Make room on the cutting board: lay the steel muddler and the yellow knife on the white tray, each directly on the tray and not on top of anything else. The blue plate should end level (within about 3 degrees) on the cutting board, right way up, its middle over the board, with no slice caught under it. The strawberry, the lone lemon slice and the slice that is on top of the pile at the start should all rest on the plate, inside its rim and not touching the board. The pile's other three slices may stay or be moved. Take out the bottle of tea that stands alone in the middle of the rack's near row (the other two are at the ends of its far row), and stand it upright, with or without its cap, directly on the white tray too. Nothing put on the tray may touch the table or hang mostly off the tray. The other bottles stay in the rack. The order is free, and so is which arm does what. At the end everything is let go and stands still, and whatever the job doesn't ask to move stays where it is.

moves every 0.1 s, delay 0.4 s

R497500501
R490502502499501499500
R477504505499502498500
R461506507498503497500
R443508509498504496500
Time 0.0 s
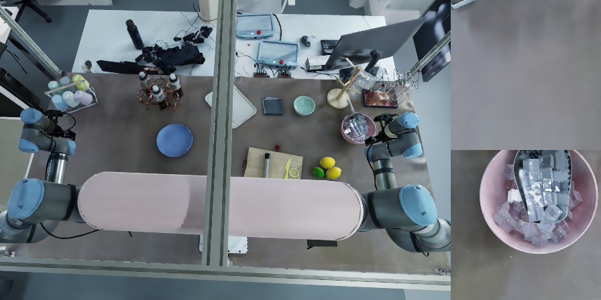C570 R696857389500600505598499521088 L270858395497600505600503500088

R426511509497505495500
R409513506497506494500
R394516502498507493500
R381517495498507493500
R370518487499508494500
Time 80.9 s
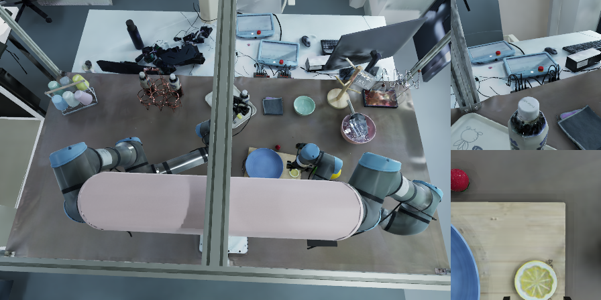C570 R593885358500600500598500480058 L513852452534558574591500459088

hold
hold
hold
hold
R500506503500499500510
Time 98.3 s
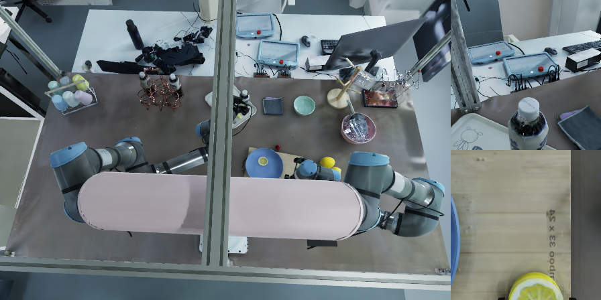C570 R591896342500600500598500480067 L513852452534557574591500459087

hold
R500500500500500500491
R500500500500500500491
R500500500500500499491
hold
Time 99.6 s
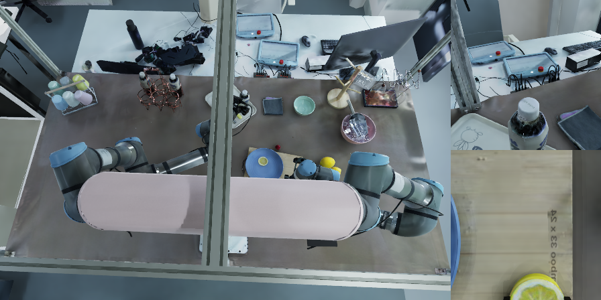C570 R591896342500600500598500480057 L513852452534557574591500459087

R501474500
R501474500
R501473500
R501478500
R501479500
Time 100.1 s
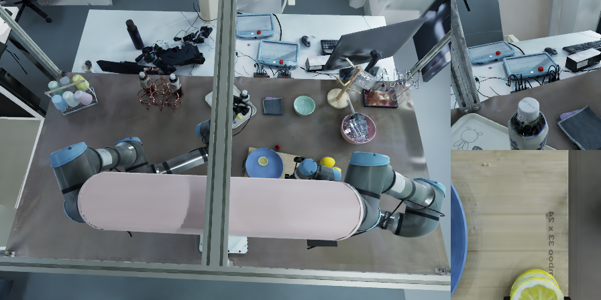C570 R591892342500600500598500480057 L513852452534557574591500459087

R501479500
R501484500
R501488500
R501492500
R501495500
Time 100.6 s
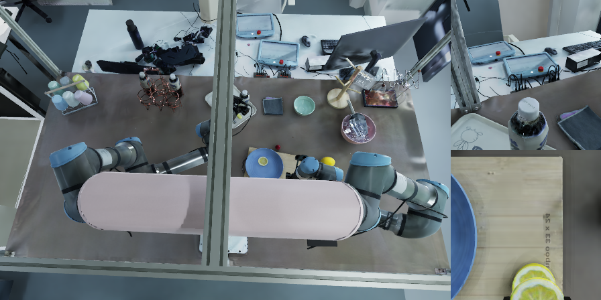C570 R591885342500600500598500480057 L513852452534557574591500459087

R501497500
R501498500
hold
hold
hold
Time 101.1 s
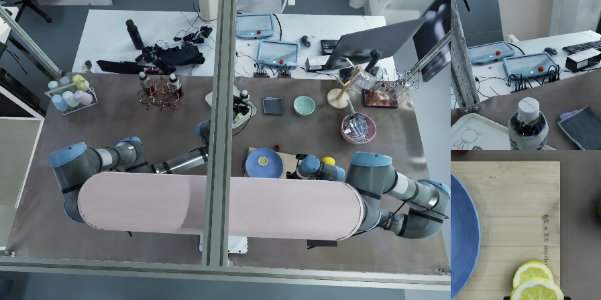C570 R591882342500600500598500480057 L513852452534557574591500459087

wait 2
R494503502
R480508508500498501490
R459514517500496500490
R435518527500493500490
R413518535500490500490
R398514540500489500490
R392507540500489500490
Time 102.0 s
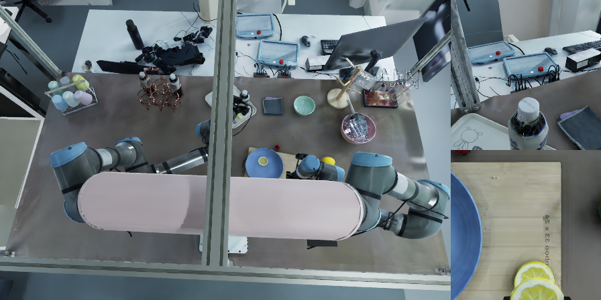C570 R589882343500600500598500481057 L513852452534557574591500459087

R398501536500490500490
R418497528500492500490
R444496518500494500490
R466496511500496500490
R482498506
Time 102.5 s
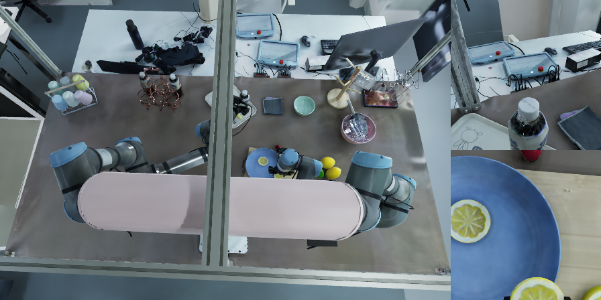C570 R565887354500600500599500490057 L513852452534557574591500459087

R491499503
R496500502
R498500501
hold
hold
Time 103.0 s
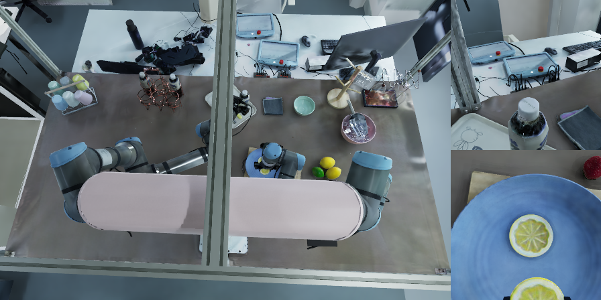C570 R549886360500600500600500496057 L513852452534557574591500459087

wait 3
R501506500
R501512500
R500518500
R500522499
R499524499
R500525499
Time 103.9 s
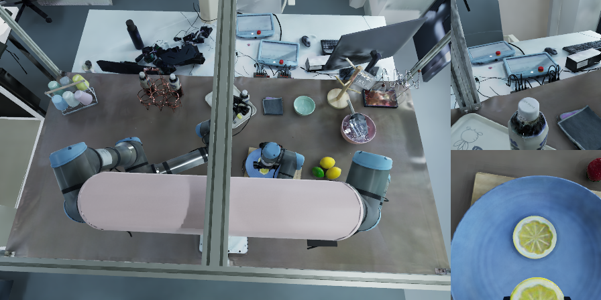C570 R548886360500600500600500496057 L513852452534557574591500459087

R500521499
R500520499
R500518499
R500516499
R500513499
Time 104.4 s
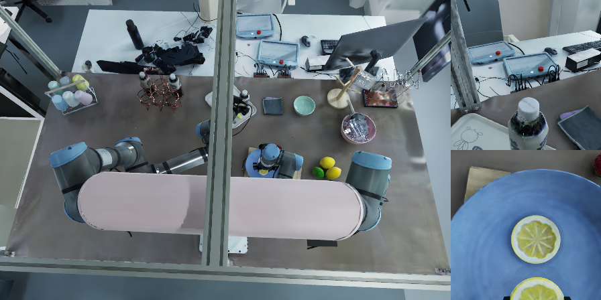C570 R548892360500600500600500496057 L513852452534557574591500459087

R500509499500500500514
R499506499500500500511
R499504499500500500511
R499502499500500500511
hold
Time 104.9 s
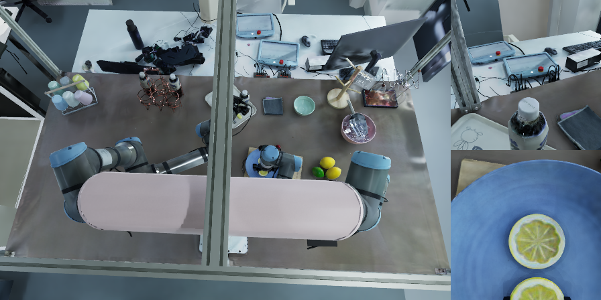C570 R548897360500600500600500496057 L513852452534557574591500459087

hold
hold
hold
hold
hold
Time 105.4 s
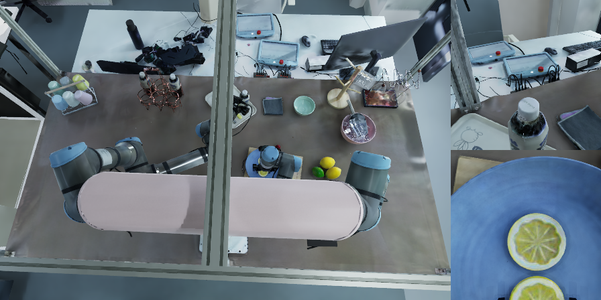C570 R548898360500600500600500496068 L513852452534557574591500459087

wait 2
R501494500
R501488500
R501482500
R501478500
R501476501
R501475501
R501474501
R501474501
R500478501
R500484500
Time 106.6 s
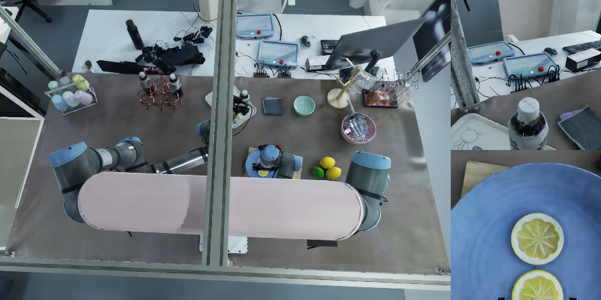C570 R548893360500600500600500496068 L513852452534557574591500459087

R500490500
R500494500
R500496501
R500497501
R500498501
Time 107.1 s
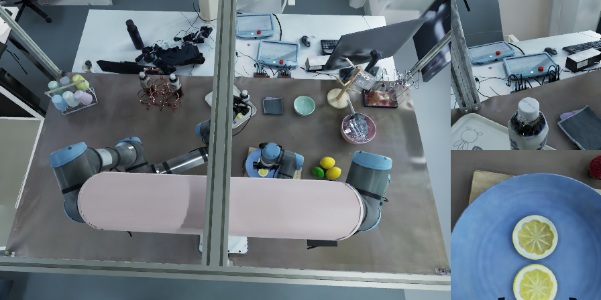C570 R548887360500600500600500496068 L513852452534557574591500459087

hold
hold
hold
hold
R506502511
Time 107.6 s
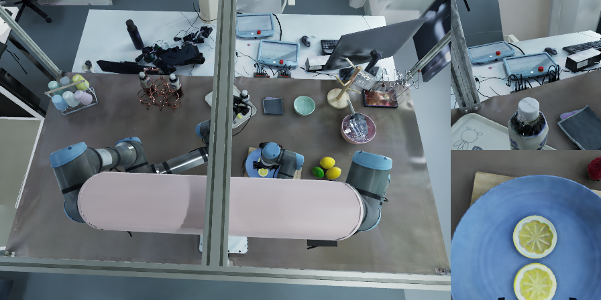C570 R548886360500600500600500496068 L513852452534557574591500459087

R521505541
R541507578
R562506610
R555504595
R562499598
R554496580
R541496558
R527497537
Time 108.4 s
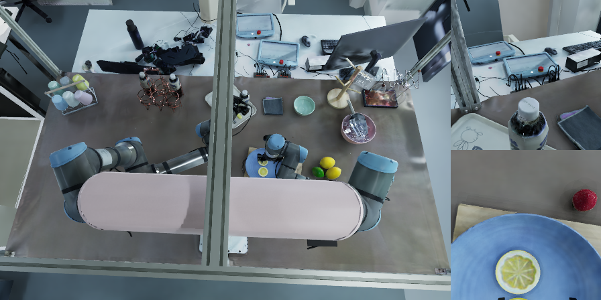C570 R556887375500600500600500496068 L513852452534557574591500459087

R515498520
R507500510
R503500504
hold
R498501497
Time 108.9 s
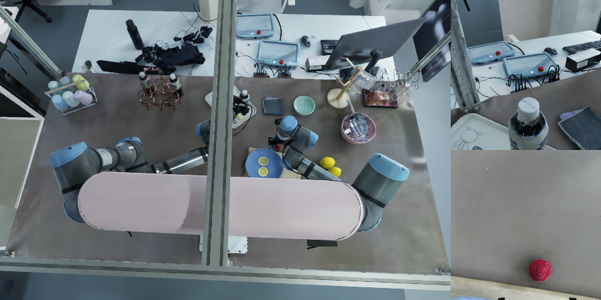C570 R571886396500600500600500496068 L513852452534557574591500459087

R497501496
R497501496
R497501496
R498500497
hold
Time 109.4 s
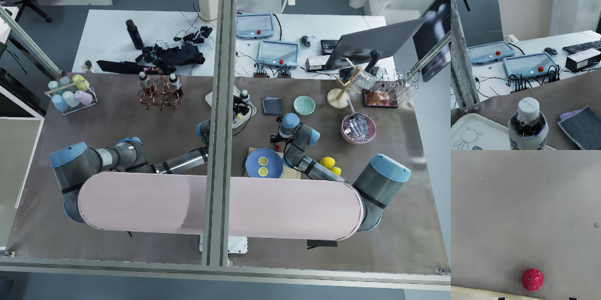C570 R573886399500600500600500496068 L513852452534557574591500459087

hold
hold
hold
hold
R501506503500500500482
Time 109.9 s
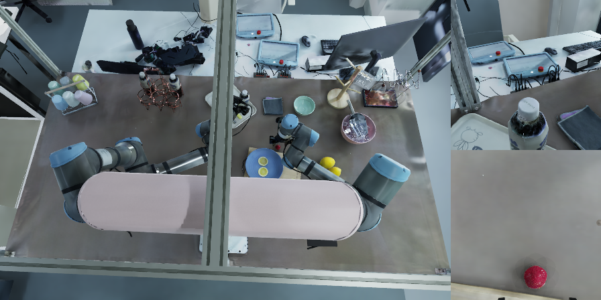C570 R572886398500600500600500496068 L513852452534557574591500459087

R501512504500500500482
R501517506500500500482
R501521507
R500523507
R500522506
R499523505
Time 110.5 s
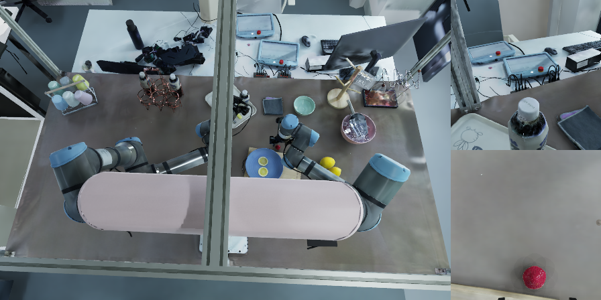C570 R573887398500600500600500496061 L513852452534557574591500459087

R499523503
R499524502
R499525501
R499522501
R499518500
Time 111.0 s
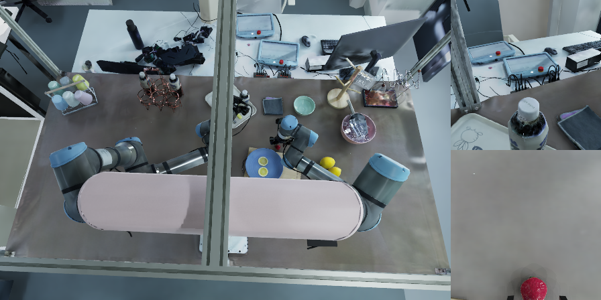C570 R573893400500600500600500496050 L513852452534557574591500459087

R499514500
R499509500
R498505500
R498503500500500500460
R498502501500500500460
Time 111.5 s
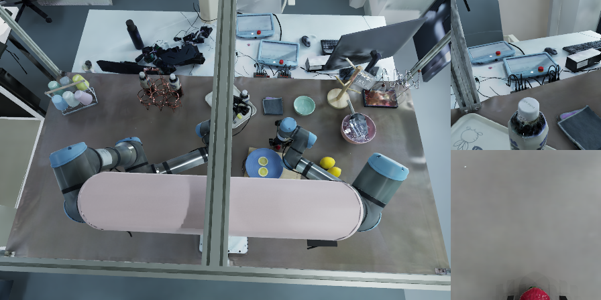C570 R573900400500600500600500496050 L513852452534557574591500459087

R499501501500500500460
hold
R500500500500500500464
R500500500500500500468
R501500500500500500469
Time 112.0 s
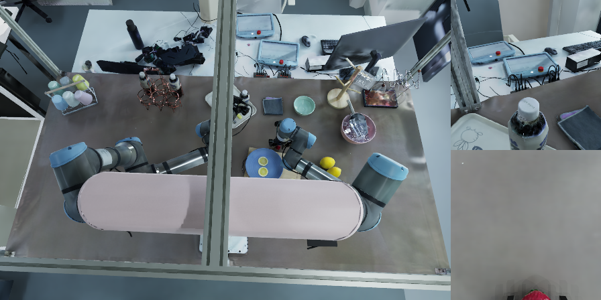C570 R573902400500600500600500496043 L513852452534557574591500459087

R501500500500500500469
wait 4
R501494499
R501488499
R501482499
R501477500
R502475500
R502474500
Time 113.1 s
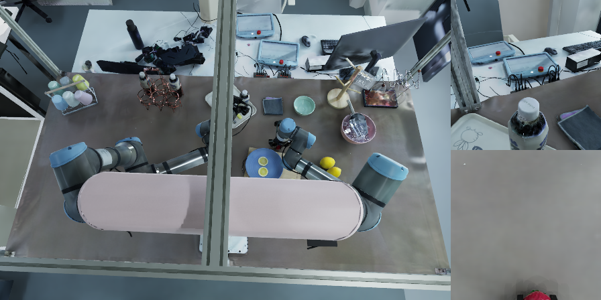C570 R573902400500600500600500496031 L513852452534557574591500459087

R502473500
R502473500
R502478500
R502478500
R501477500
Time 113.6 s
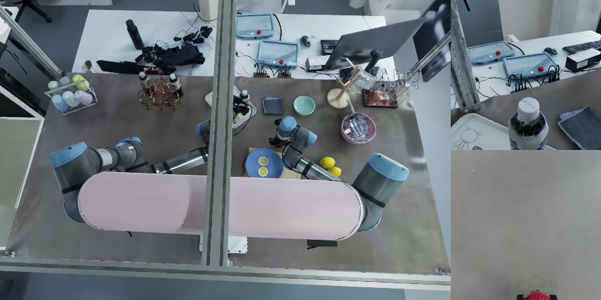C570 R573896400500600500600500496031 L513852452534557574591500459087

R501481500
R501486500
R501491501
R501494501
R501497501
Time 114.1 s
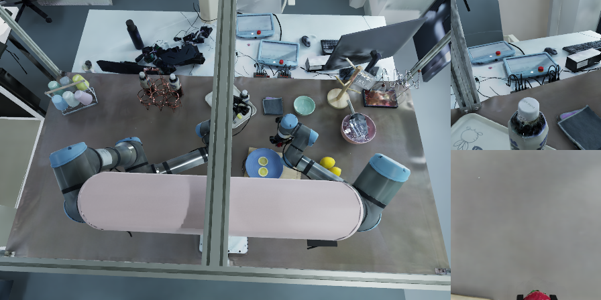C570 R573889400500600500600500496031 L513852452534557574591500459087

hold
hold
hold
hold
hold
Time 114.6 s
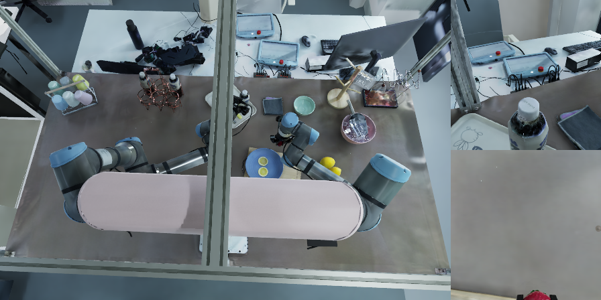C570 R573886400500600500600500496031 L513852452534557574591500459087

R496500490
R486496465
R475489433
R467480406
R467474395
R473474407
R482479433
R490486458
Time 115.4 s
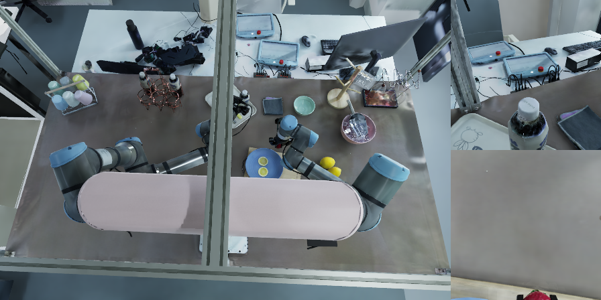C570 R570885394500600500600500496031 L513852452534557574591500459087

R495492477
R498496489
R499499494
R500500497
hold
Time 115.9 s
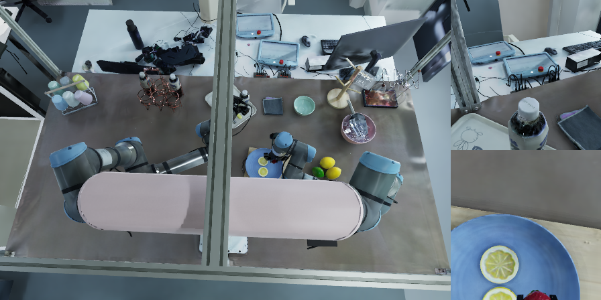C570 R561879370500600500600500496031 L513852452534557574591500459087

hold
R501501502
R501500502
R500500502
R500500502
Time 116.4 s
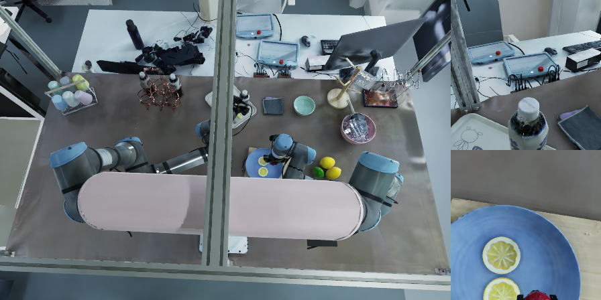C570 R561878367500600500600500496031 L513852452534557574591500459087

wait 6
R500506500
R500512500
R501518500
R501522499
R501525499
R501526499
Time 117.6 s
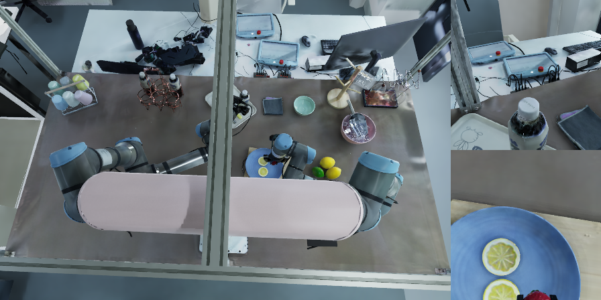C570 R561878368500600500600500496031 L513852452534557574591500459087

R501526499
R501526499
R501522499
R501520499
R501518499
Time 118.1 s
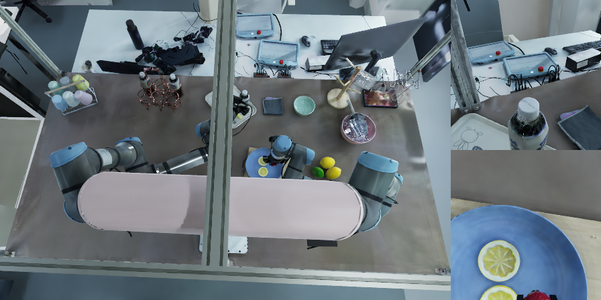C570 R561884368500600500600500496031 L513852452534557574591500459087

R501518499
R501518499
R501516499
R501514499
R501510499500500500514
